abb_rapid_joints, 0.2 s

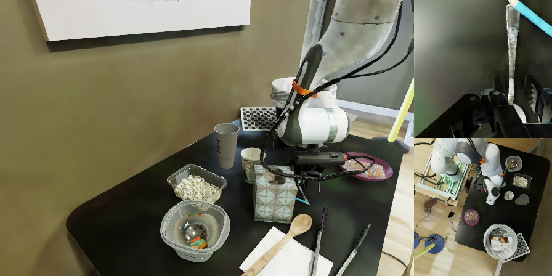R joints 11 34 -13 -140 44 170 4, 423 -82 17, -3 1 -100, 75 66 -2, 29. Camera 186 594 553, 64 -61 -46, -70 -72 -3
MoveAbsJ [10.7,33.5,-13.3,-140.5,43.9,169.6,3.8], vmax, fine, tool0;
g_MoveTo 29.5;

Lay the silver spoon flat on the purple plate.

MoveAbsJ [8.6,33.7,-11.3,-140.7,45.0,172.1,1.4], vmax, fine, tool0;
g_MoveTo 0.0;
